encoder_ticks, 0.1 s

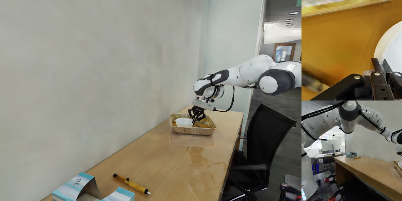R joints -19 55 -17 -66 31 128 27, 729 -367 67, 26 8 -96, 92 28 27, 6. Camera 314 767 499, 55 -80 -23, -82 -57 1
1836,2673,1854,1295,2399,3508,2354,6

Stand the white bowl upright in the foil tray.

1836,2670,1855,1292,2399,3507,2348,37
